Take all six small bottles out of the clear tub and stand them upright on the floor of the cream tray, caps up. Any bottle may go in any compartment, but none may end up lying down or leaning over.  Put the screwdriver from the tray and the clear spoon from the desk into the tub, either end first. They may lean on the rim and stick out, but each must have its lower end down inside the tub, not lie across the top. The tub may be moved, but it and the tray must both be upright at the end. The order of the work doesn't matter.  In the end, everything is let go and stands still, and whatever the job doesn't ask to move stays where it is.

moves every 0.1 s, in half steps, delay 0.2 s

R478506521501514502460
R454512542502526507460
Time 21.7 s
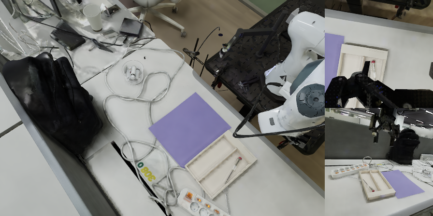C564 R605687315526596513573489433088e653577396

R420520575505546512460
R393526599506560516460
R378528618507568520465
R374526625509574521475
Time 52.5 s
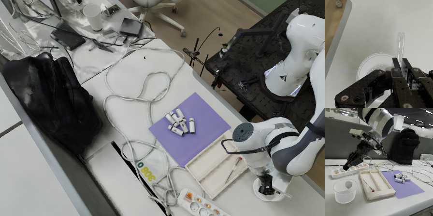C564 R614724273558571460438506422011e629591360

R506592491488498497490
R498584485490500500490
R492566484492502500490
R487550484493504502490
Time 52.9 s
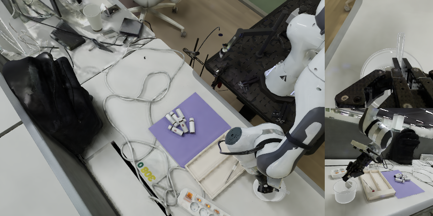C564 R618736275564565460445504417011e624597354

R487532486493504502490
R487518486493504502490
R488510489493506504490
R490506491493506502490
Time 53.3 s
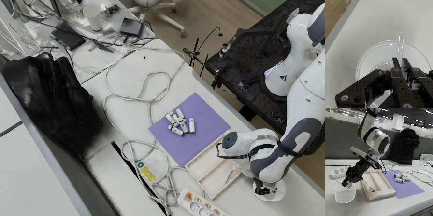C564 R619743274565565460446504416011e621602350

R490506491493506502490
R491506494495504503490
R491506496495504503490
R494506499
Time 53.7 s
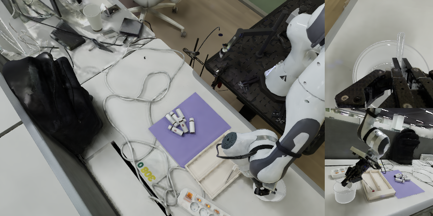C564 R618743274565564459445502417011e621603350

R498504500
hold
hold
hold
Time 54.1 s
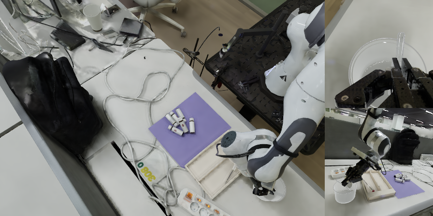C564 R617744273564564457444500417011e620603350

hold
R501498502502500500520
R501498502502500500520
R501498502502500500519
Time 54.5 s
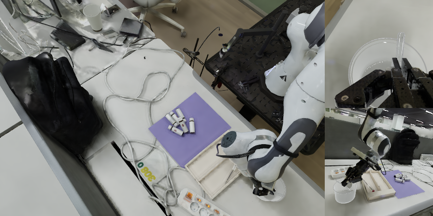C564 R617744273564564457444500417011e620603350

R501498502502500500510
R497486505
R492474508
R482446516
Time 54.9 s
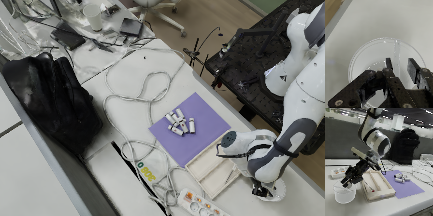C564 R617744273564564457444500417031e620603350

R471420524
R469408532
R472402536
R473426541498482508500
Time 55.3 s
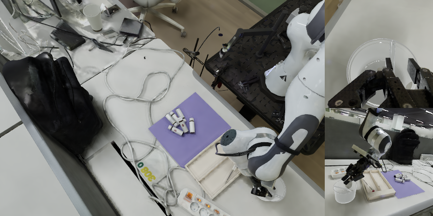C564 R614740273562565456443498418031e621601352

R472452545493464519500
R460472552487438536500
R449484555482418549500
R435488554478408556500
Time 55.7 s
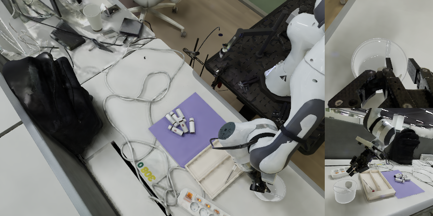C564 R608731277561568460451492413031e623595358

R428490550474406562500
R424490547473402566500
R424492547473400567500
R426490550473398567500
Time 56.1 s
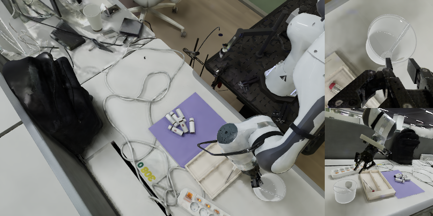C564 R599730284554581476497473404031e625593360

R429490554473398567500
R442488551478414556500
R457488547485430546500
R472488538490452533500
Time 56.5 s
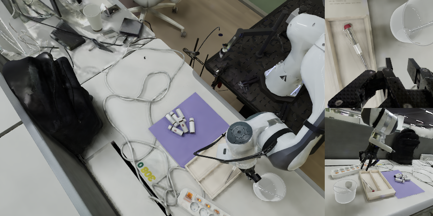C564 R587730289533593484551468420031e627590363

R482488531494464523500
R490490522499478514500
R494490517500486508500
R497492514500490506500
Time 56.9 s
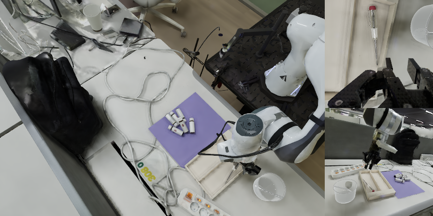C564 R583730293522596484573473437031e629588366

R497492512501492504500
R497492512501494504500
R498492510501494504500
R498492508
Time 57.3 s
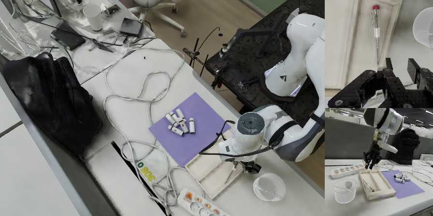C564 R582730294520597484575474439031e630587366

R499494506
R499498504
hold
hold
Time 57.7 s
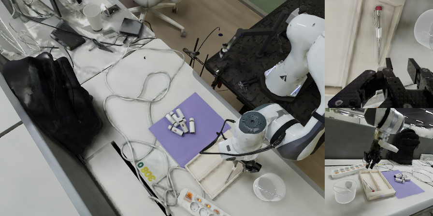C564 R582729294519597485577476441031e631587367

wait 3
R501520502
R504538507
R508570516
R512596519
R516614518501500496500
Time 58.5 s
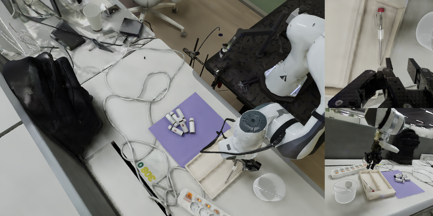C564 R582730296518597485578477441031e631587367

R516624518
R514614512
R509602506
R507582496
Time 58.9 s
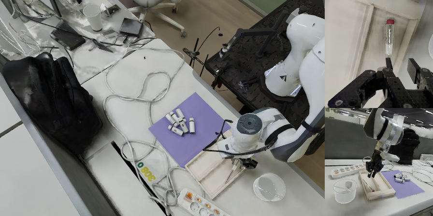C564 R585744301518597487579478442031e627592361

R504568484495504497500
R501552478495504497500
R500542475495504497500
R498532477495504497500
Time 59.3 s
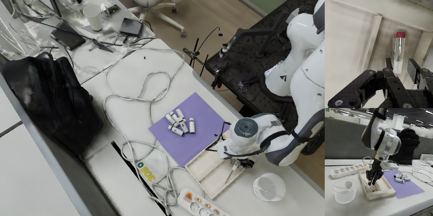C564 R587755304518598488579479443031e623597355

R497524479495504497500
R497518481495504495500
R497514481495506495500
R498512483495506495500
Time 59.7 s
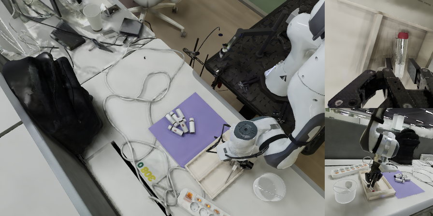C564 R587758303518598488579479443031e621599353

R498512483495506495500
R499510487495504495470
R498508491497502497470
R501504494499500498473
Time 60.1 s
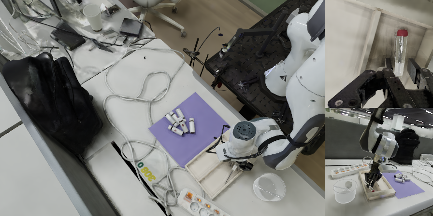C564 R587759302519597487578477442029e620600353

R503500497500500498483
R505484497500500500488
R505468497500500500488
R504436499502500499488
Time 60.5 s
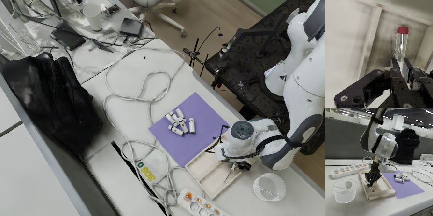C564 R586759301519597485578476442013e619601353

R506404501
R509398506
R512404511
R517432521
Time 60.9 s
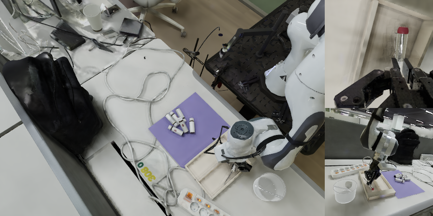C564 R585755299520597484578475443013e620599355

R520456526506502500490
R520474528506502500490
R520482528508502500490
R517482525506502500490
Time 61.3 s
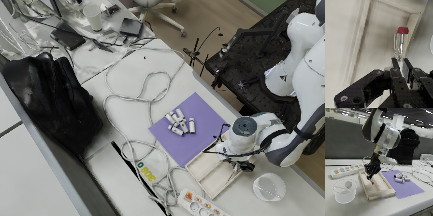C564 R584747297520597483578474443013e624594359

R515480522506502500490
R514480518
R512482511
R507488506
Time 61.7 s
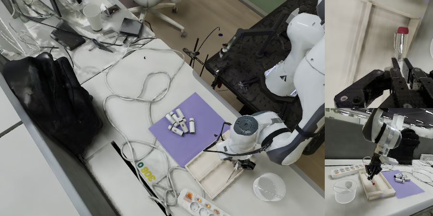C564 R585746299520597485578475442013e625593359

R503496503
hold
R496506499
R497506497
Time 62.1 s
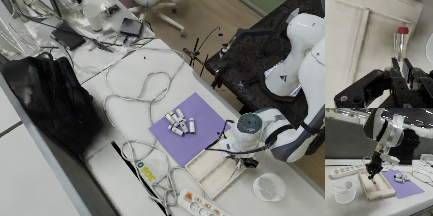C564 R587744301520597485577475442013e627591361

R497506497
R497506497
R497506497
R497506497
R497506497
R497506497
R497504495
R495502495
R495502495
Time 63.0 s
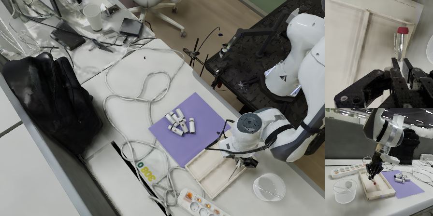C564 R587744301520597486577476441013e627591361

R497500497
hold
hold
hold
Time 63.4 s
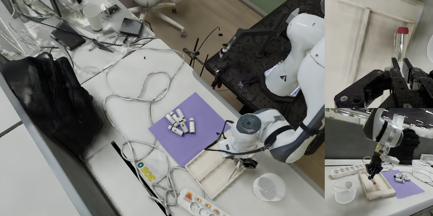C564 R587744300520597486577476441013e627592361

hold
R509472496503506495490
R516444492507512487490
R529400484514524477490
R538362479515532471490
R550346473519542464490
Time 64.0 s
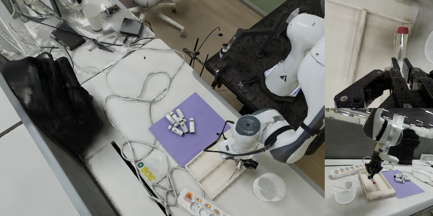C564 R588742300523596488575474439013e627591362

R561346472522546460490
R569384470529554451490
R575424465534558447490
R580464458538566439490
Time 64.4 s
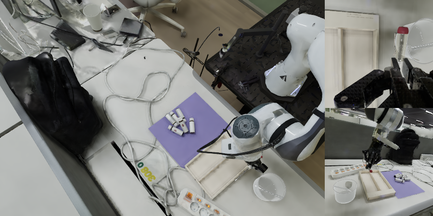C564 R593722296539591490555468423013e631586368

R583488447539572434490
R581502440538572429490
R578508437538572429490
R576522436535570433490
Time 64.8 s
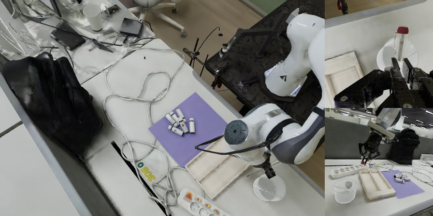C564 R605714291561578490519473406013e629587367

R574532436534566436490
R559552447527550451490
R544568455519536464490
R527580467512522476490
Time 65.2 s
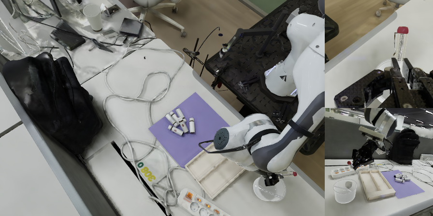C564 R617718284578559478480490402013e624594359

R513588472506514485490
R504584476502510490490
R500578475499508496490e461554468
R498562477497508497490e468542478
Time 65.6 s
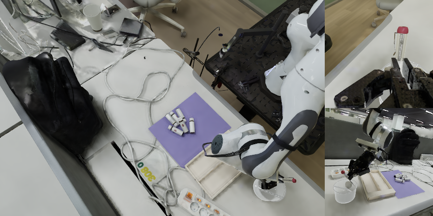C564 R621730283582551475470501404013e619601352

R498546477496506499490
R497526479494506500490
R499512479494506500490
R501504480494506500490
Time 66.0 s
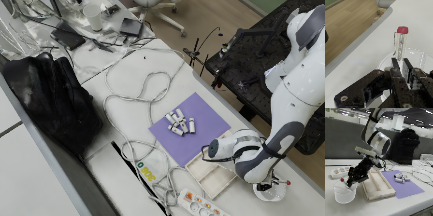C564 R621739282583550475469503405013e615607348

R500500482496506501490
R500502482496506501490
R502502484496506501490
R501502488
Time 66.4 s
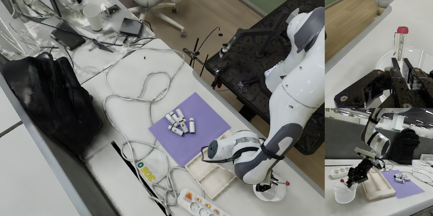C564 R621740281583550474469502405013e615608348

R501502494
hold
hold
hold
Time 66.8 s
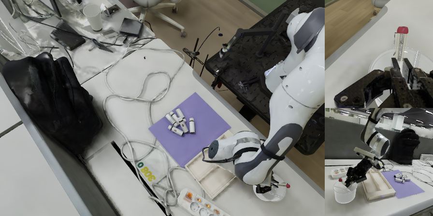C564 R621740279582550472467500406013e615609348

hold
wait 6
R500498500500500500518
R500496500500500500518
R500496500500500500518
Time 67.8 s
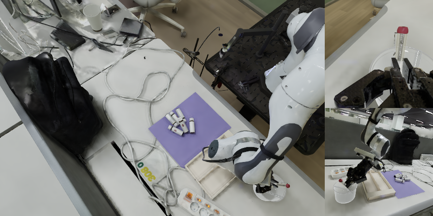C564 R621741280582550472467500406013e614609348

R500496500500500500508
R495486503
R489474503
R475448510
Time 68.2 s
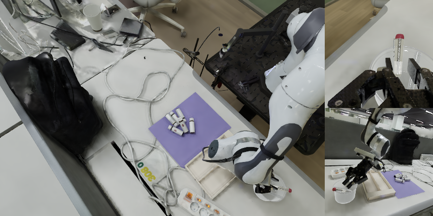C564 R621741280582550472467500406031e614608348

R461424515
R459414523
R460412529505498497500
R449438547508498500509
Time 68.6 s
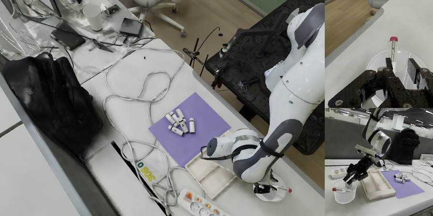C564 R617736279581550469466498406030e615606350

R439462563512498503509
R410484587513500505507
R386494603515502508500
R369496612515504508500
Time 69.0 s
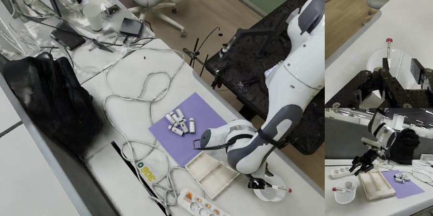C564 R608728283579552468465496406040e615602355

R363494612512502509500
R360492607512502509500
R358494605510500511500
R357498604510498511500
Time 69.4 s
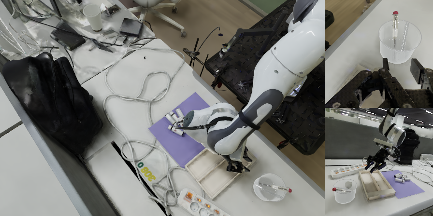C564 R589728298574558467460499408040e611601360

R354504606512498509500
R352510607512498509500
R352514607512498509500
R350516607512498509500
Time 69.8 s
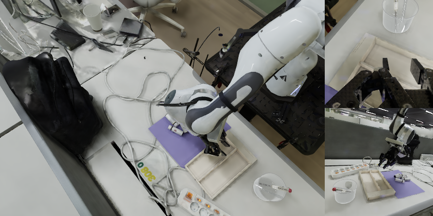C564 R567727313568565465456498410040e606602365

R350516607515498508500
R349516609515498508500
R347516608515496508500e423576526
R349516609515496508500e422582530
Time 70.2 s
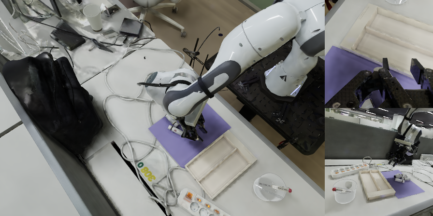C564 R545727328561571464452497412040e598607368

R352516605513496507500
R353516603513498507500
R350516605515498508500
R374516590513496505500
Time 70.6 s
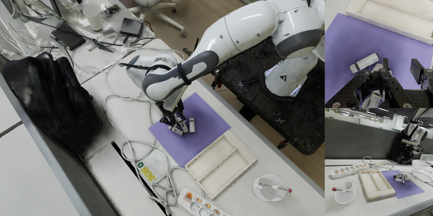C564 R523728343554576465449497414040e589615374

R397516573514494503500
R432516551515492500500
R454516534513492497500
R474514520513492497500
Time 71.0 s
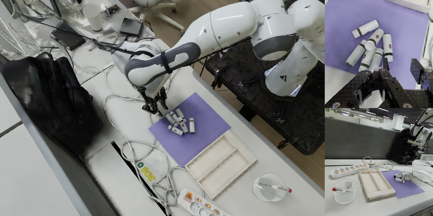C564 R505729355549579464447495416040e581624380

R488510516514494495500
R497506514514494495500
R500504515512494495500
R502504515512496493500
